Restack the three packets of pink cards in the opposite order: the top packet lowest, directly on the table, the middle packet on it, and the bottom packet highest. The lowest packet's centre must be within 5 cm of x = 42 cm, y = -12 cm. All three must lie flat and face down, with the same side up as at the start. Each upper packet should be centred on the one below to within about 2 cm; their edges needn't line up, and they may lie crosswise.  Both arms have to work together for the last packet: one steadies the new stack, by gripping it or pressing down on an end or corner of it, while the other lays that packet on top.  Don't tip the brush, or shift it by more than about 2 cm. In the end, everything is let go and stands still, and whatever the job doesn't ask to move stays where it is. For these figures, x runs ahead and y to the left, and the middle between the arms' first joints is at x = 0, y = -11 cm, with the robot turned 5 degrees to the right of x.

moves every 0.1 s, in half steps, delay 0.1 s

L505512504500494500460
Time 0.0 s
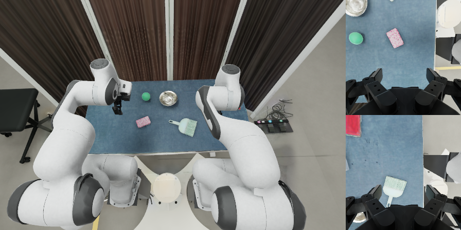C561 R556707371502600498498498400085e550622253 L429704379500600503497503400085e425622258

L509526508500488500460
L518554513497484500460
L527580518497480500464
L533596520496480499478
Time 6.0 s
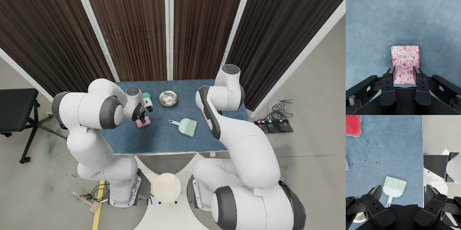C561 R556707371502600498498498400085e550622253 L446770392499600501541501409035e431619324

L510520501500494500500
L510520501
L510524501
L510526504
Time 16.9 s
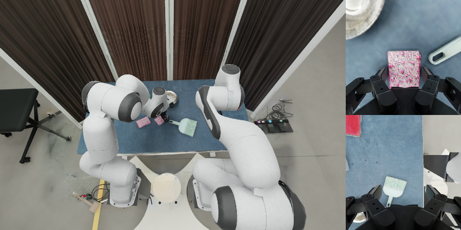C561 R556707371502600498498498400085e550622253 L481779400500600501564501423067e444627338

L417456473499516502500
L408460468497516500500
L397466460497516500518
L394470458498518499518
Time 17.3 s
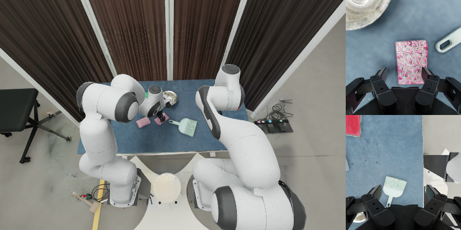C561 R556707371502600498498498400085e550622253 L471777400499600500559501419067e440626336

L408472460500516497518
L415476461501516498507
L424476463501514498500
L432478465501514498500
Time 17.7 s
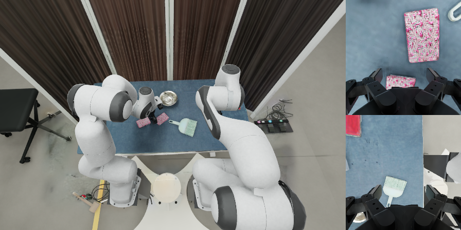C561 R556707371502600498498498400085e550622253 L459777397498600500553501415085e436624334

L443478469500512497500
L448480471500512497500
L455482472500512497500
L461484474501510498500
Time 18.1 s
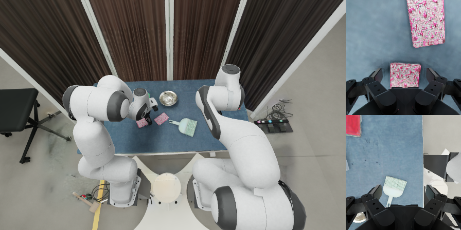C561 R556707371502600498498498400085e550622253 L452777396498600500549501413085e434623334

L467484474501510498500
L468484475501508498500
L474484478501508498500
L477488480501508498500
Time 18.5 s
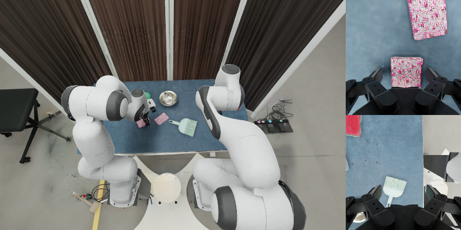C561 R556707371502600498498498400085e550622253 L449778395498600500546501411085e433623334

L480492480501508498500
L482494481501506498500
L483492483
L483492483
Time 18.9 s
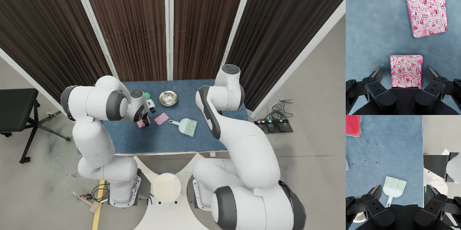C561 R556707371502600498498498400085e550622253 L449778394499600500545501411085e433623334

L485492484
L485492484
L485492484
L486490485
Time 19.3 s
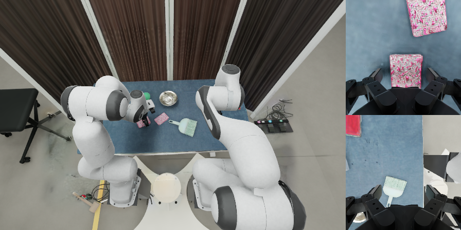C561 R556707371502600498498498400085e550622253 L448779394499600500544501410085e433623334

L491488489
L497486495
L503486497
L505488497
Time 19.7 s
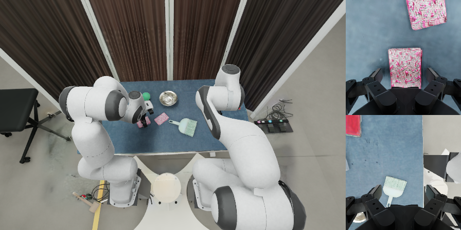C561 R556707371502600498498498400085e550622253 L446778393499600501543501410085e432622333

L505494497
L505500497
L501502498
L500504500
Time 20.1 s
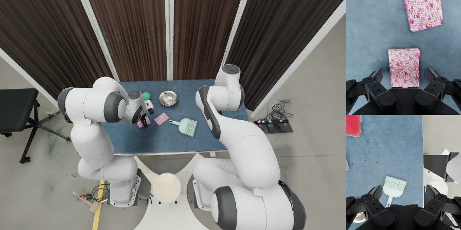C561 R556707371502600498498498400085e550622253 L447777392499600501543502410085e432622331

L500504500
hold
L500504503
L500504503
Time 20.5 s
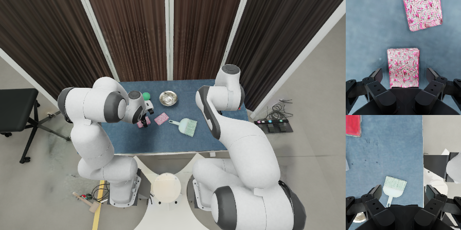C561 R556707371502600498498498400085e550622253 L447777392499600501543501410085e432622331

L500502503
L500502503
L502502504
L502502504
L502502504
L502502504
L500504503
L500504503
L502504501
L500504500
L499504502498496499500
L497506503498490499500
L499506504500490500500
L500504503500494500500
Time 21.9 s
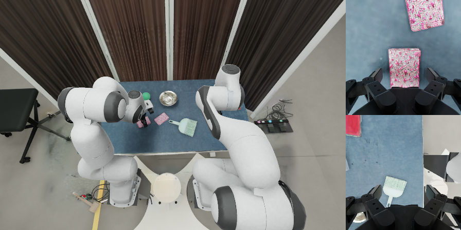C561 R556707371502600498498498400085e550622253 L447777392499600500545501411085e432622331

hold
hold
hold
hold
L500500500500492500500
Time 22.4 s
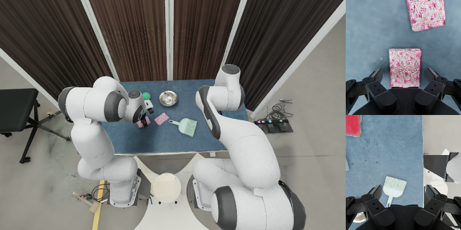C561 R556707371502600498498498400085e550622253 L447778393500600500546500411085e432622332

L500500500500490500500
L500500500500492500460
L500500500500496500460
L500500500500498500460
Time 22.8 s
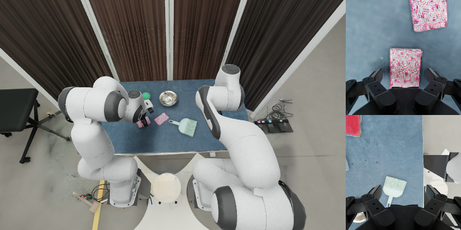C561 R556707371502600498498498400085e550622253 L447778393500600500549500413078e432622332

L500500500502500501470
L500500500502500501483
L500500500502500501483
L500500500502502501483
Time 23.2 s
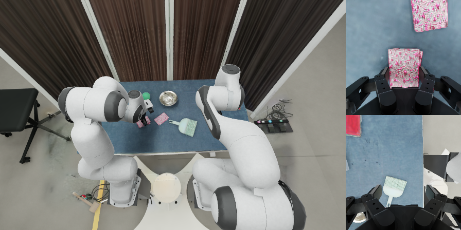C561 R556707371502600498498498400085e550622253 L447778393500600500550500413057e432622332

hold
hold
hold
hold
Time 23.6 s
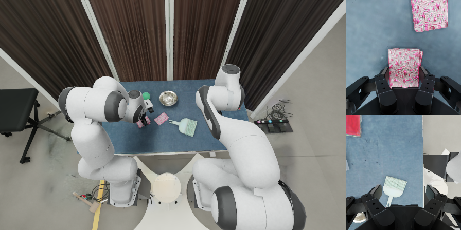C561 R556707371502600498498498400085e550622253 L447778393499600500550500413057e432622332

L501492498
L503484500500500500490
L523474504500496500490
L546466508500494500490
L572466512500490500490
L587466512500490500490
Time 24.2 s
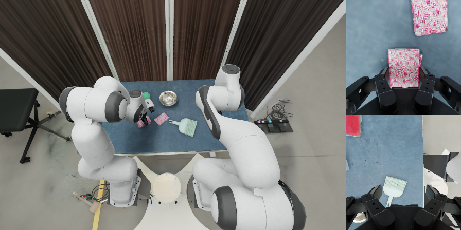C561 R556707371502600498498498400085e550622253 L449777394499600500552501414057e433622332

L593472512500488500490
L593478512500488500490
L589484514499488502490
L580492514497488500490
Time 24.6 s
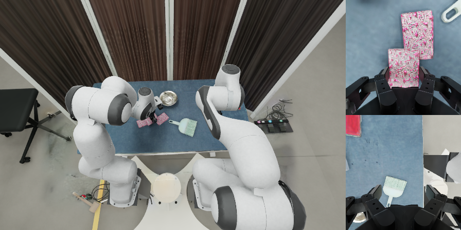C561 R556707371502600498498498400085e550622253 L463774396500600501557501418057e437622331

L559498511497492500490
L548506512497492500490
L540510511497492500490
L539508510497494500490
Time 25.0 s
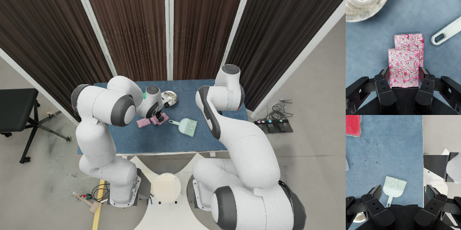C561 R556707371502600498498498400085e550622253 L474773398500600501562501421057e441623332

L535506509499496502490
L526508507499496502490
L519510506
L512512505497498503490
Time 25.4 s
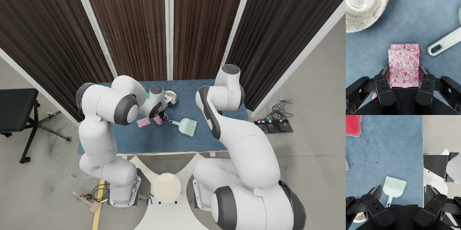C561 R556707371502600498498498400085e550622253 L478775399500600501564500423057e443625335

L510514506
L505510507
L502510507
L499510507
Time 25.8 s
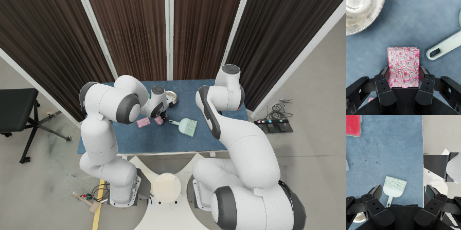C561 R556707371502600498498498400085e550622253 L480777399500600500565500424057e444626336

L499506507
L499504507
L499504507
L499504507
L499504507
L499504507
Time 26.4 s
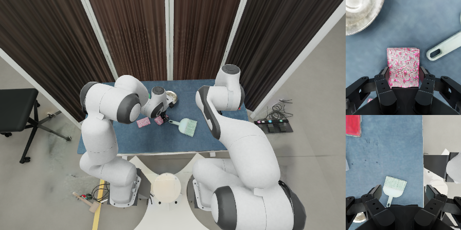C561 R556707371502600498498498400085e550622253 L480777399500600500565500424057e444627337

L499504507
L498504506
L499504504
L497504503
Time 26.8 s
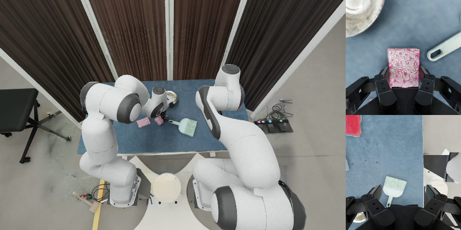C561 R556707371502600498498498400085e550622253 L480777399499600500564500423057e444627337

L497504503
L497504503500498500514
L497504503500498500510
L497504503500498500510
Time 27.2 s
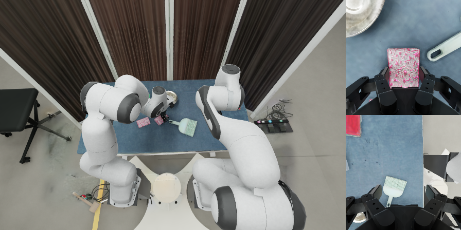C561 R556707371502600498498498400085e550622253 L480777399499600500564500423062e444627337

L497504503500498500505
hold
L503496500
L503492500
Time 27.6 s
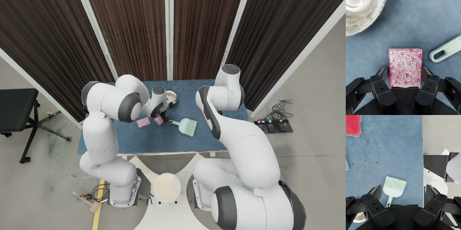C561 R556707371502600498498498400085e550622253 L479779400499600499565500424067e444628338

L501492498
L503492497
L501494496
L501494496
L501494496
L498480493
L495468490
L485464487500504500500
L475464481499506502500
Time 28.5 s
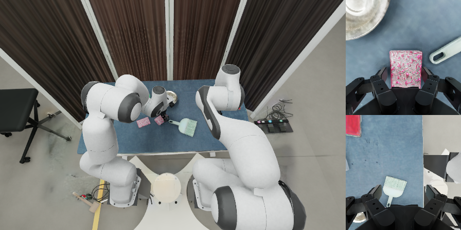C561 R556707371502600498498498400085e550622253 L480777401499600501565501424067e444627337

L444472473497510500500
L417480468497514500500
L417488470497512500500
L410492469497512500518
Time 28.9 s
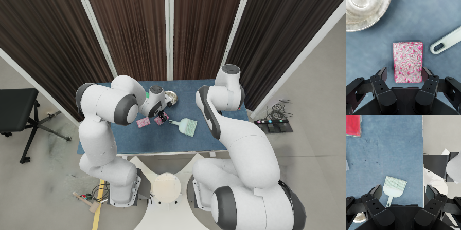C561 R556707371502600498498498400085e550622253 L475774399499600501563502422067e442624334

L408494468498514499518
L424494474500514497518
L417496473500514497507
L413496472500514497500
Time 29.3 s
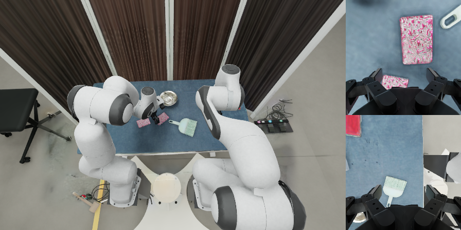C561 R556707371502600498498498400085e550622253 L463774396498600500558501419085e437622331

L424496474500510497500
L426496475500510497500
L435498478500510497500
L440498480500510497500
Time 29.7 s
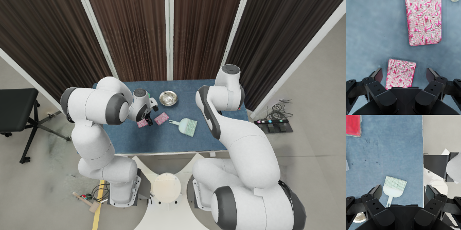C561 R556707371502600498498498400085e550622253 L452775393498600500554501416085e434621330

L448498481500508497500
L456504483500508497500
L465506485500508497500
L471508488500506497500
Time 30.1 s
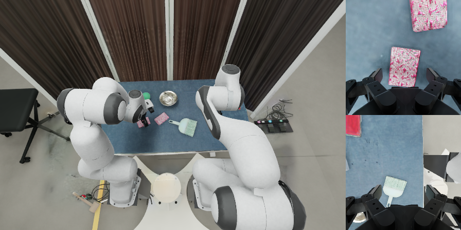C561 R556707371502600498498498400085e550622253 L446776392498600500551501414085e432621329

L472510489500506497500
L474512491500506497500
L478518492500506497500
L482522493500506497500
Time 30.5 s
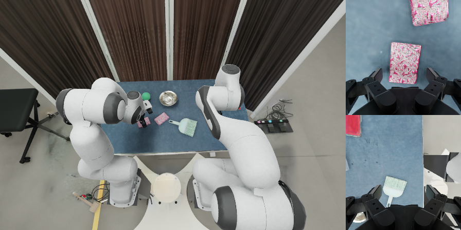C561 R556707371502600498498498400085e550622253 L444776391498600501549501413085e432621329

L485522495
L485520495
L487518497
L486516498
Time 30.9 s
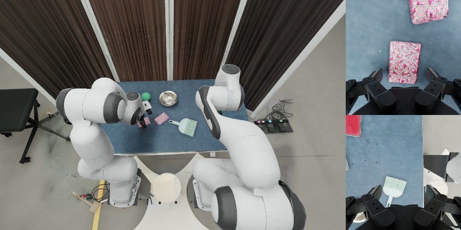C561 R556707371502600498498498400085e550622253 L444777390499600501549502413085e431621330

L486516498
L486514498
L487514497
L491510498
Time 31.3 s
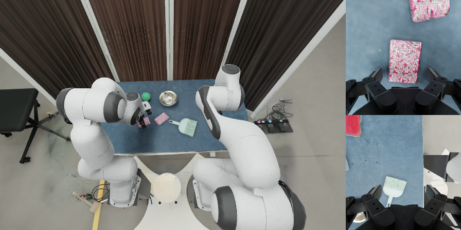C561 R556707371502600498498498400085e550622253 L443778390499600501548501412085e431621331

L498506499
hold
L504498501
L503496503
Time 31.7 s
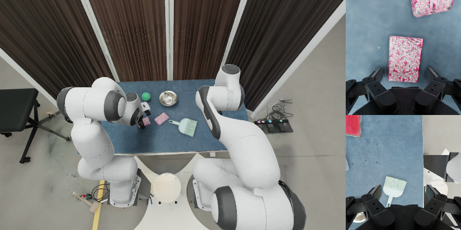C561 R556707371502600498498498400085e550622253 L442780390499600500547501412085e431622332

L503496503
L503496503
L504496501
L504496501
L504496501
L504496501
L504496501
L503496500
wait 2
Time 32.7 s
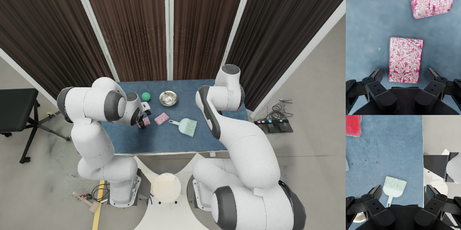C561 R556707371502600498498498400085e550622253 L442779390500600501547501412085e431622332

hold
L500498500499508502500
L500498500499516502500
L500498500499516502460
L498498499499510502460
L497498497499506502460
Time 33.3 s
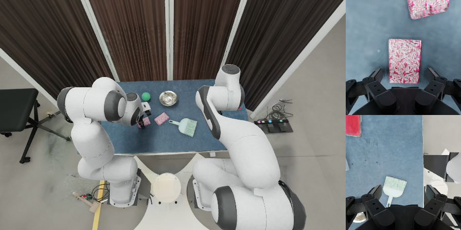C561 R556707371502600498498498400085e550622253 L443779390500600501543501410078e431622332

L497498497499504502470
L494502498499504502482
L494504495499502502482
L493504496499502502482
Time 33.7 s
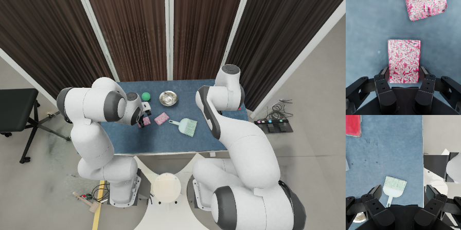C561 R556707371502600498498498400085e550622253 L443778390500600501542501409058e431622331

L494504498
L494504498
L494504498
L493504499
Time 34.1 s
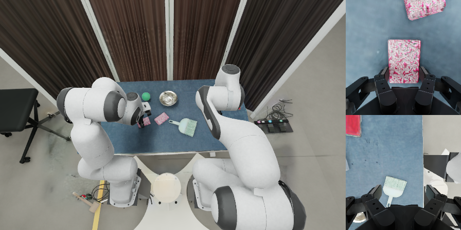C561 R556707371502600498498498400085e550622253 L443779390499600500540501409058e431622331

R492506503502502504460 L496498499
R484514510504502511460 L497494500
R463532521507504517460 L503480500500506500490
R444548534507506522460 L507468504500512500490
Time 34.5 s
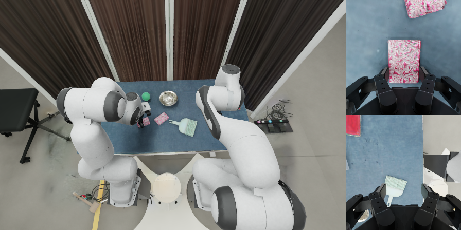C561 R554708371500600499497499400052e550622254 L442779390499600500540500408058e431622331

R447548531507504519460 L509464505500512500490
R440554535506504521460 L522460511501522498490
R436558540504506522472 L532462515501532498490
R443550538504506520488 L532468515501532498490
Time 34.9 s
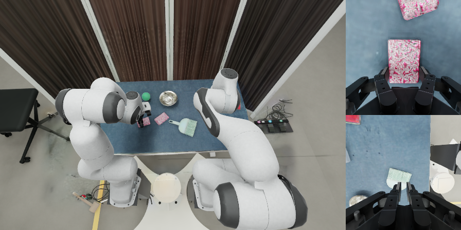C561 R546714375491600503496503400003e552620257 L444776390499600500530500405058e431621329

R439554540504506520500 L538474517501534498490
R436556543506508521500 L541478520501538498490
R443550538506506521500 L535480517501532498490
R440554538506506521500 L540482518501534498490
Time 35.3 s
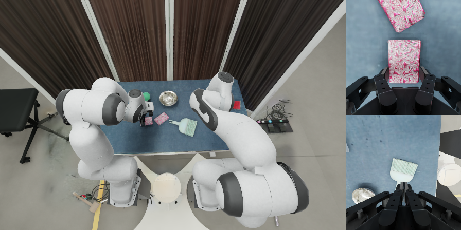C561 R538721380482598506493505400001e554617264 L449774392499600500512500401058e432620328

R439558540506506521499 L541486520501538498490
R447550536506504518499 L537488519500534500490
R444556537504502520499 L541490520500536500490
R441558541506502521499 L544494522500540500490
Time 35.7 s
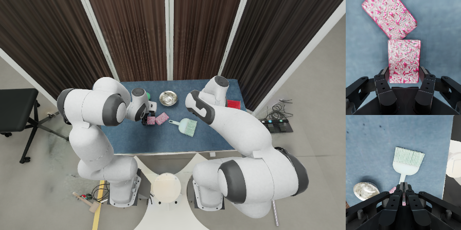C561 R529728385474596509489506401001e555615273 L453773394499600501495501400058e433620328

R450552539506502518499 L541496520500536500490
R447558539507504517499 L545500521498536499490
R445560542507504519499 L550504522498540499490
R452552540507504517499 L547506519498534499490
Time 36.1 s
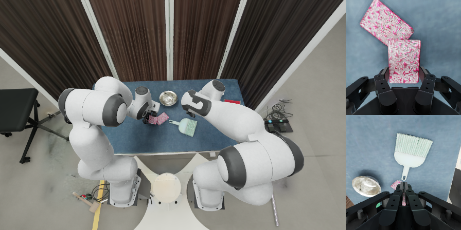C561 R521735389464592513486508401001e555614284 L458771396499600501475501403058e433621329

R450556542507502517499 L550506522498536499490
R445560548508504515499 L553506522497540497490
R452552546508504512499 L548506521497534497490
R451560547506504511499 L553506522498536499490
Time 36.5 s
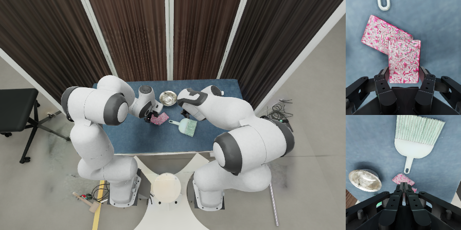C561 R513741391456588516484510402001e553614294 L462772397499600501460500408058e434622330

R447564549507504514499 L554506523498540499490
R455558546508504512499 L550506519498534499490
R455564546508504512499 L548508518498536499490
R451570547508504512499 L545510518498540499490
